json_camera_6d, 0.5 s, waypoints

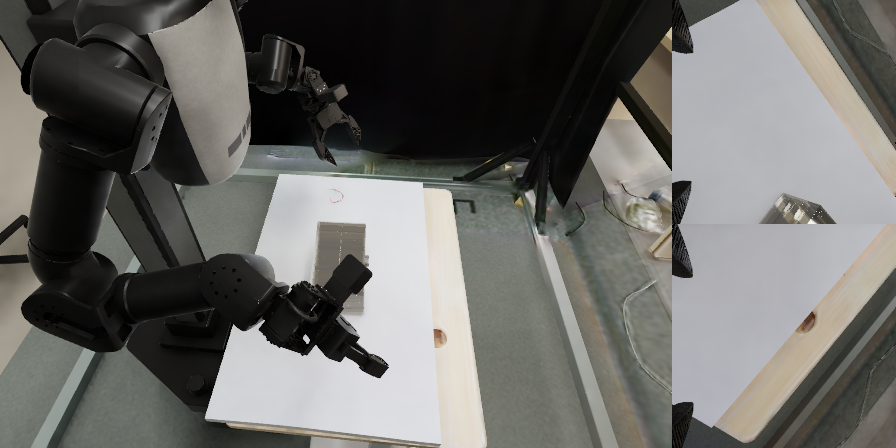R 70 246 771, 56 43 71, 55 44 -71, 92. L 37 -192 1159, 49 78 38, -69 62 -37, 92. Camera 908, 0 -67 -75
{"right": {"position": [0.070, 0.246, 0.771], "rotation": [0.620, -0.785, -0.005, 0.553, 0.442, -0.706], "gripper": 0.092}, "left": {"position": [0.037, -0.192, 1.159], "rotation": [0.524, 0.083, -0.848, -0.695, 0.617, -0.369], "gripper": 0.092}}

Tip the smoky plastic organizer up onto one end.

{"right": {"position": [0.077, 0.225, 0.834], "rotation": [0.174, -0.931, 0.320, 0.830, -0.036, -0.557], "gripper": 0.092}, "left": {"position": [0.061, -0.117, 1.139], "rotation": [0.060, 0.298, -0.953, -0.909, 0.412, 0.071], "gripper": 0.092}}
